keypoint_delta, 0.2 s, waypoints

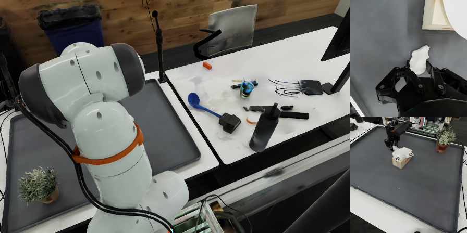R -264 865 623, 0 100 0, -27 0 96, 51. Camera 880, -1 74 67, 100 1 0

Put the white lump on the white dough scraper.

R500500500489500538511500462
